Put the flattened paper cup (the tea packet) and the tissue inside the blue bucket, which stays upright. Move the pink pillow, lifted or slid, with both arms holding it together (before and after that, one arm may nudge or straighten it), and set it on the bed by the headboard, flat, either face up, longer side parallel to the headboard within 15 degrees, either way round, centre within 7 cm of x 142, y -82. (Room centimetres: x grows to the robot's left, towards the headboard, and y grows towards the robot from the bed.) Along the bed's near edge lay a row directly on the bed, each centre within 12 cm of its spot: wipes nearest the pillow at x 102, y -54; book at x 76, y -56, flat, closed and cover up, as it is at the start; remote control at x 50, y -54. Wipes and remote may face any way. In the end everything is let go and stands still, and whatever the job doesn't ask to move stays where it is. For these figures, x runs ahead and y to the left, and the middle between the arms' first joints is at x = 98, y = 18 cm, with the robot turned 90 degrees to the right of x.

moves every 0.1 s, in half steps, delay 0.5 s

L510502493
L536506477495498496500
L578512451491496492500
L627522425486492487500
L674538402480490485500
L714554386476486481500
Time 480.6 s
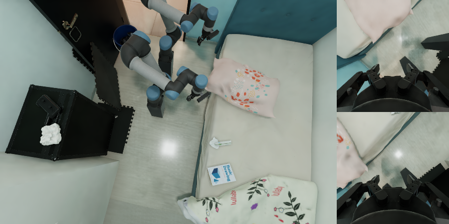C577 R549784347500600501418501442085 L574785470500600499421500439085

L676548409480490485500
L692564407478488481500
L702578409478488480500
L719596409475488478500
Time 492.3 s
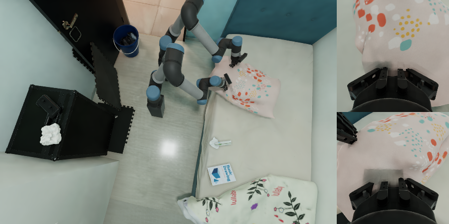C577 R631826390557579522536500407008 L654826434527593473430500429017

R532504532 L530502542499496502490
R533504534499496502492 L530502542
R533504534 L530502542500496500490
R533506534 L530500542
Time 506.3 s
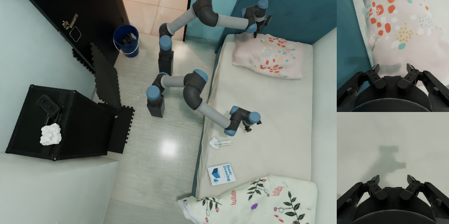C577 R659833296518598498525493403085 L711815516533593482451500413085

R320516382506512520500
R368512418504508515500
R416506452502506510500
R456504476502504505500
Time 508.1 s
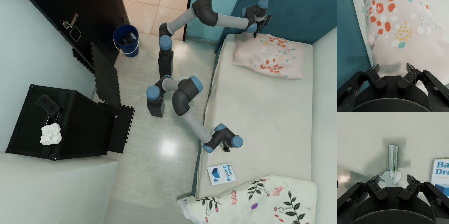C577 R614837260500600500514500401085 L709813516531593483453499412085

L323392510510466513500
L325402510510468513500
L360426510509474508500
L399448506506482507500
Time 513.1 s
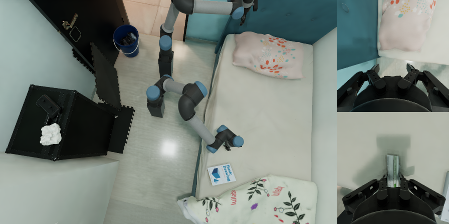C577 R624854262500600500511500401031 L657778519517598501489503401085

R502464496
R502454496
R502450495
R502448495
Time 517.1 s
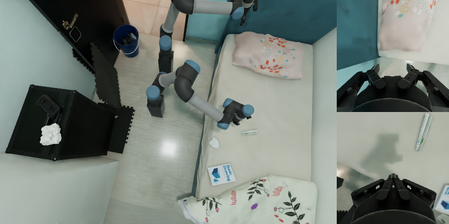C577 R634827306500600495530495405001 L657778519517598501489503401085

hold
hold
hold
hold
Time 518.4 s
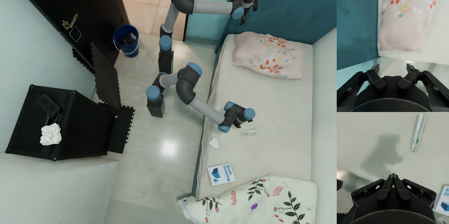C577 R641828301502600496526495404001 L657778519517598501489503401085

R578536458507512490499
R544522475504508495499
R521512487
R509506495
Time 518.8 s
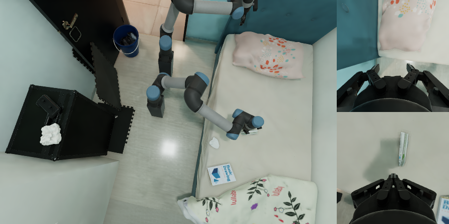C577 R664834290511599500516498401001 L657778519517598501489503401085

R503504499
hold
hold
hold
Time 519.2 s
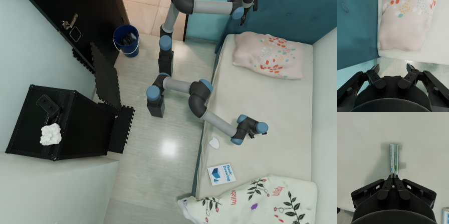C577 R673838285515599501511500401001 L657778519517598501489503401085

hold
hold
hold
R511506500500498500523
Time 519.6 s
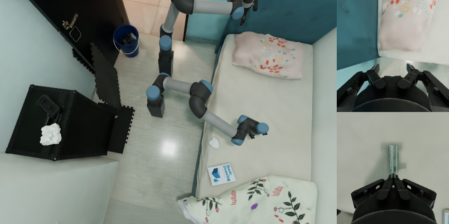C577 R673838285515599502510500401001 L657778519517598501489503401085

R521512503500498500523
R530518502500500500523
R533520504500500500523
R535524505500500500540
R538526504500500500535
R538530504500500500535
R540532504500500500535
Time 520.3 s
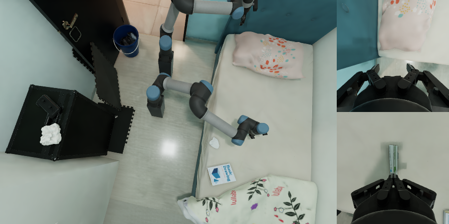C577 R674839284515599502510500401012 L657778519517598501489503401085

R540532504500500500524
R539532506500500500509
R531526505
R524530504
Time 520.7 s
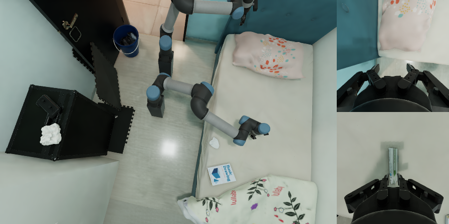C577 R679842285515599502510500401035 L657778519517598501489503401085

R518534504
R514538504
R512538503
R509532504
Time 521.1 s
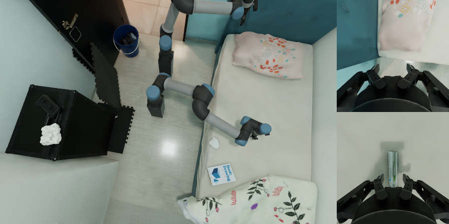C577 R683846285515599502510501401059 L657778519517598501489503401085

R507526503
R505518502
R505514502
R505508502
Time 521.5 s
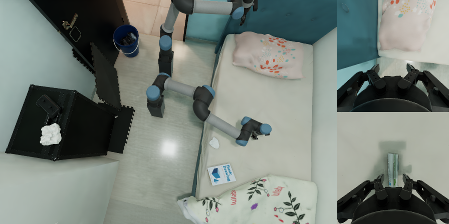C577 R685850285515599502510501401059 L657778519517598501489503401085

R504506502
R504502502499498497460
R504500502499498497460
R504500502498498499460
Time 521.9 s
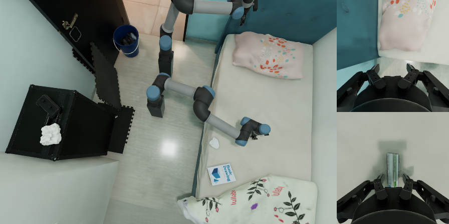C577 R685853285514599502510501401059 L657778519517598501489503401085

hold
R502496501500500500460
R501496503500500500467
R499498502500500500470
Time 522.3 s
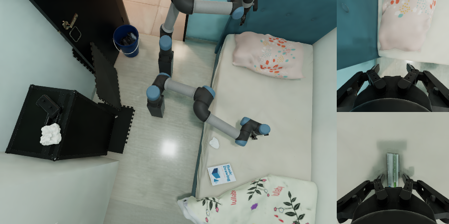C577 R686854285515599502510501401059 L657778519517598501489503401085

R500498500500500500470
R500498500500500500470
hold
R498486499
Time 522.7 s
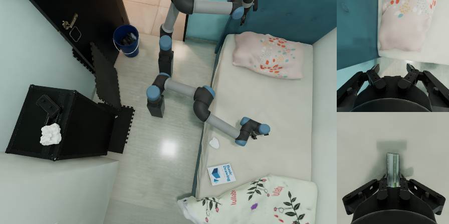C577 R686854285515599502511500401031 L657778519517598501489503401085

R496474498
R494464499
R496466498
R495462498
R493460497
R493458497
R493466497
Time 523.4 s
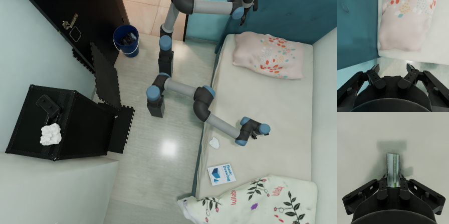C577 R686853286515599502511500401031 L657778519517598501489503401085

R495476496
R497484497
R497492497
R497496497
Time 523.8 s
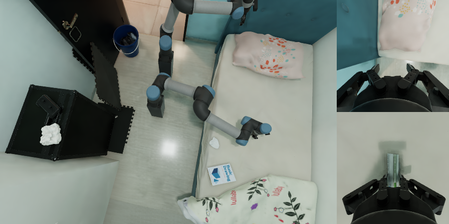C577 R685848286515599502511500401031 L657778519517598501489503401085

R498496495
R498496495
R499498497
hold
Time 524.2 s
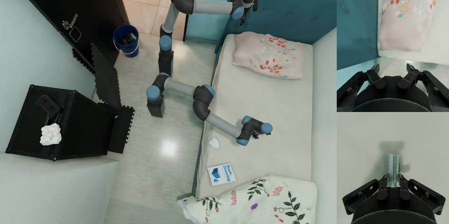C577 R685846286515599502511500401031 L657778519517598501489503401085

hold
hold
hold
R498498504
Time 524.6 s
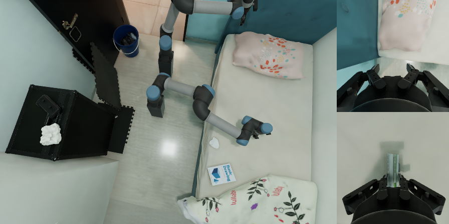C577 R685845285515599502511500401031 L657778519517598501489503401085

R494488515500496500490
R486474531499492502490
R477456553498486504490
R464436578498480505490
R448418604497474507490
R429404626497468507490
R409394648496464509490
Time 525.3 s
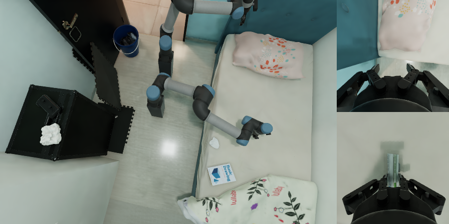C577 R684844286515599502511500401031 L657778519517598501489503401085

R386388666498458510490
R361386681497454512490
R384414644498464510490
R364416650498462510490
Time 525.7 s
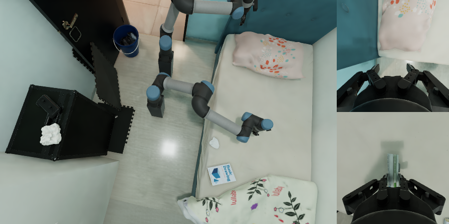C577 R679836295512599502520500402031 L657778519517598501489503401085

R340420659498460510490
R306422677497454512490
R340440641496462509490
R317448649496458509490
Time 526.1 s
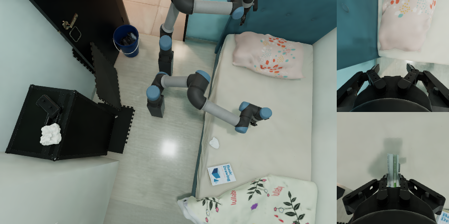C577 R666823315508600503536500407031 L657778519517598501489503401085

R293458652498456510490
R333472621499464508490
R306480629498462510490
R283490632498458510490
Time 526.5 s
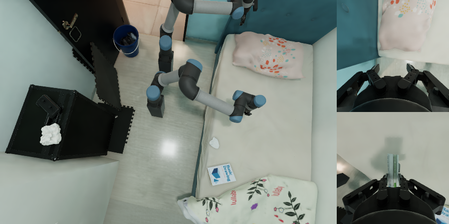C577 R647813333503600503551501414031 L657778519517598501489503401085

R323496604499466508490
R299506608498462510490
R284518608498460510490
R261530611498458510490
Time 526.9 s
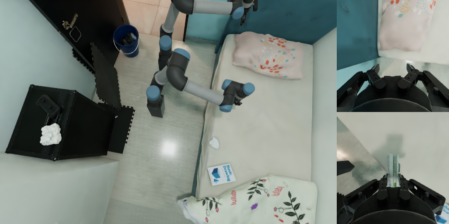C577 R625808349499600502564503423031 L657778519517598501489503401085

R309528586499466508490
R305538580499466508490
R309546571500468509490
R306554568500468509490
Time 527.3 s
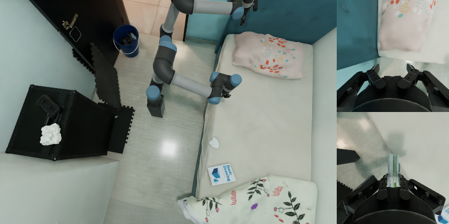C577 R602807363494600501575505434031 L657778519517598501489503401085

R313558562500468509490
R332556553499472508490
R364550541499476506490
R400538528498482504490
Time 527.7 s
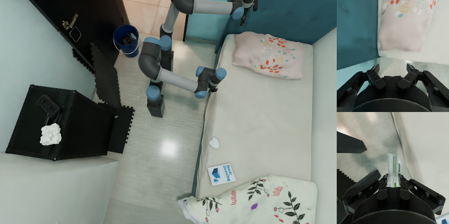C577 R577811374491600499584507446031 L657778519517598501489503401085

R437526518498488504490
R463516510499492502490
R482508505
R492506503
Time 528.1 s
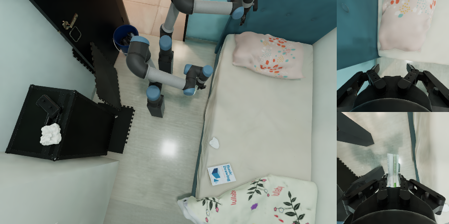C577 R555817381487599498589511457031 L657778519517598501489503401085

R495504502
R497502501
hold
hold
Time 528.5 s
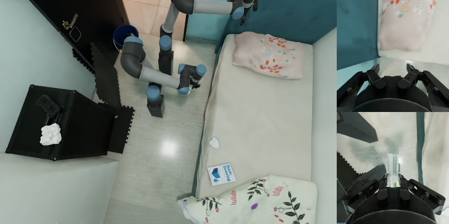C577 R547820383486599497591511461031 L657778519517598501489503401085

R500500504
R495500515497498501490
R489502535496496500490
R480502555491492500490
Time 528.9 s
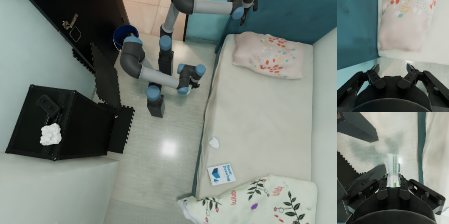C577 R547820383486599497592512461031 L657778519517598501489503401085

R470502579487490499490
R458502600484486497490
R444500617482484496490
R429500632479480493490
R413500643478478490490
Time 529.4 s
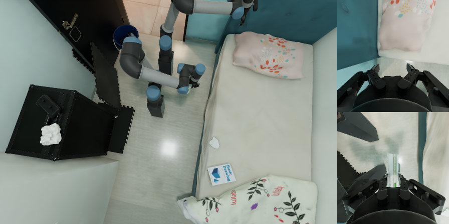C577 R546820386486599496592511463031 L657778519517598501489503401085

R397498649476474485490
R380498653476472481490
R364496650477472477490
R349494644480470471490
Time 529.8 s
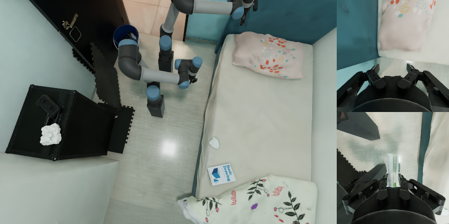C577 R541820398488599488594508468031 L657778519517598501489503401085

R338492634485470469490
R328490623489468465490
R321488609494468464490
R318488595499468462490
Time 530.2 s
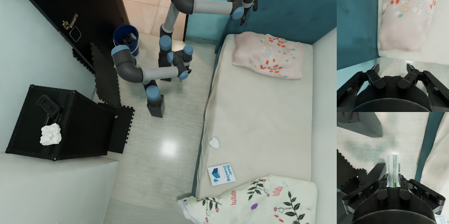C577 R528821416495597477598500478031 L657778519517598501489503401085

R319486578503470464490
R323486564506472466490
R332486549510472467490
R344486536513474471490
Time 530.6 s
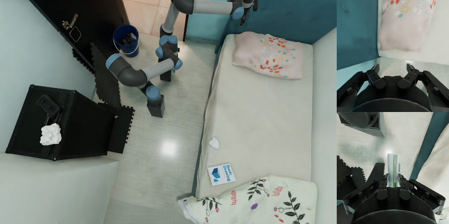C577 R508820432511595471599486492031 L657778519517598501489503401085

R360488526513478475490
R379488517513480480490
R403490512511484485490
R429492508509488489490
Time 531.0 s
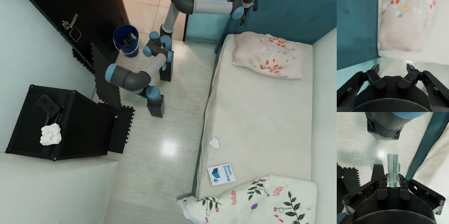C577 R486819440529592474596471504031 L657778519517598501489503401085

R456494507505494493490
R475496507504496495490
R489496506
R495496507
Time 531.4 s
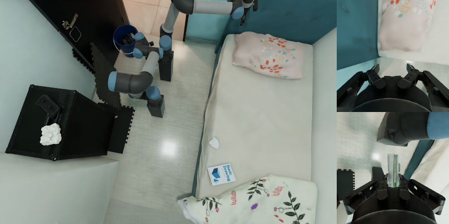C577 R470818443540590482592462512031 L657778519517598501489503401085

R498496505
R500496504
R500498504
R500498504
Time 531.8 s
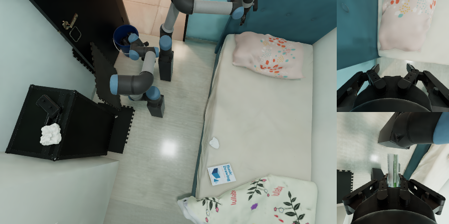C577 R464817443543589485590459514031 L657778519517598501489503401085

hold
R499498508
R492494527501500503490
R483490558502498505490
R473486597505496509490
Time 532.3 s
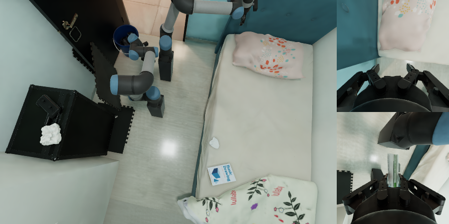C577 R464817444544589485590458514031 L657778519517598501489503401085

R458484641508494512490
R444486683511492516490
R427492721512490516490
R408504754513488519490
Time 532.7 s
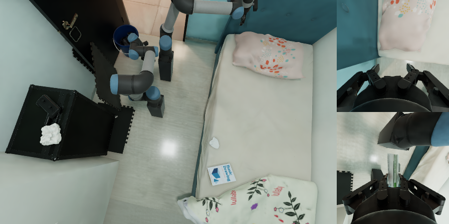C577 R464817446543589486590458513031 L657778519517598501489503401085

R423506704511490516490
R409520722512488518490
R394538742513486521490
R411536692510488517490
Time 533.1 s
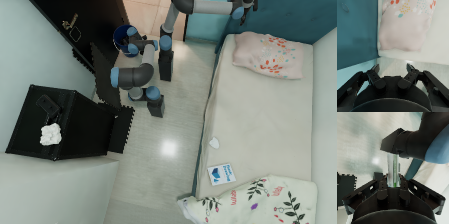C577 R459814464539592490592463514031 L657778519517598501489503401085

R390554720512486518490
R371576738513486521490
R392566691510488517490
R371590710513486521490
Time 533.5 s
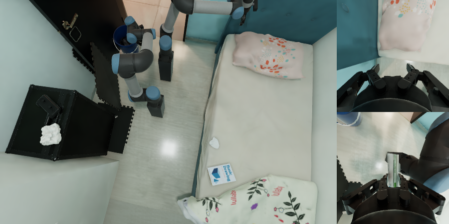C577 R448815491533594496593468516031 L657778519517598501489503401085

R352614717512484523490
R379596672510486517490
R359620683511484520490
R344642681512482523490
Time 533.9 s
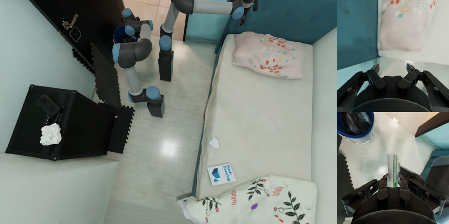C577 R435822519525597503595475520031 L657778519517598501489503401085

R373618639510486517490
R358640639511484520490
R349654630511484520490
R338674625510482522490
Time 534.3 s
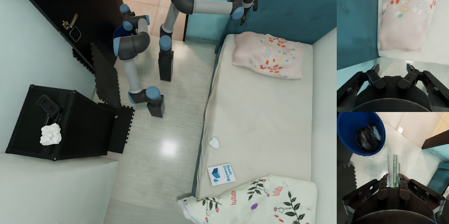C577 R420833542517598509595482524031 L657778519517598501489503401085

R369640593508486517490
R371644581507486518490
R378642564508486517490
R380642554508486517490
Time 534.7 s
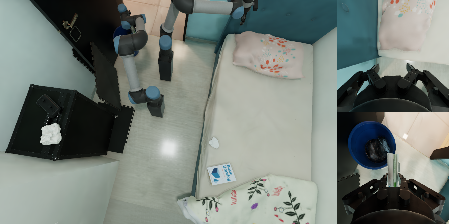C577 R403849561508599514595488530031 L657778519517598501489503401085

R389634543506486516490
R406616531505488513490
R430588520504490511490
R454558510504494506490
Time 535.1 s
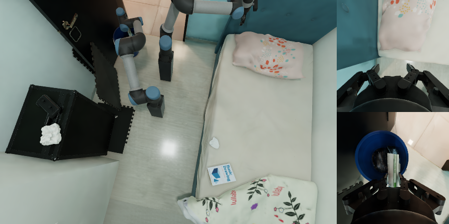C577 R386867573499598518594494535031 L657778519517598501489503401085

R474536504
R487520501
R494512499
R496506498
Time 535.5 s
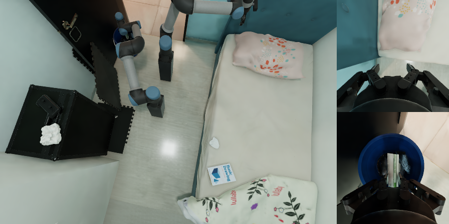C577 R374882578492597521592499540031 L657778519517598501489503401085

R498504499
hold
hold
hold
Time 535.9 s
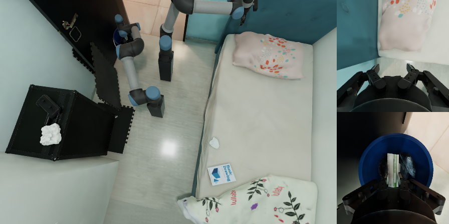C577 R371886579491597522591500541031 L657778519517598501489503401085

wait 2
R503538503
R510620513
R518700514498502499490
R521720511
R520678509
R516620503
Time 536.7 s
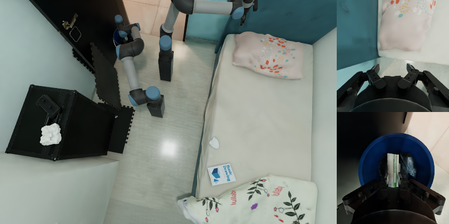C577 R370886579490597522591500541031 L657778519517598501489503401085

R510566502
R508532501
R505514502
R505506502
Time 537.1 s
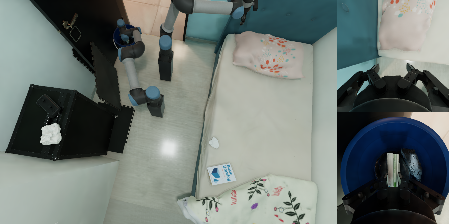C577 R372908580491597521591500541031 L657778519517598501489503401085

R505502502
R504498502
hold
hold
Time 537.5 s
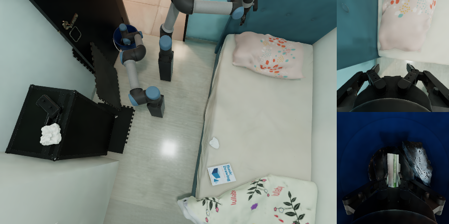C577 R372916580491597521591500541031 L657778519517598501489503401085

hold
R500498500500500500540
R500496500500500500540
R499494502502500501540
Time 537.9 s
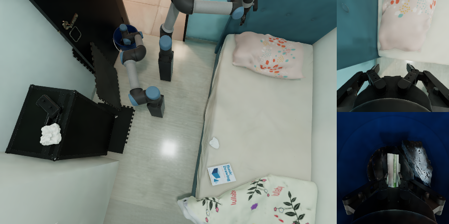C577 R373916581491597522592500540031 L657778519517598501489503401085

R499494502502500501540
R499496502502500501540
R499496502500500500535
R499498502500500500520
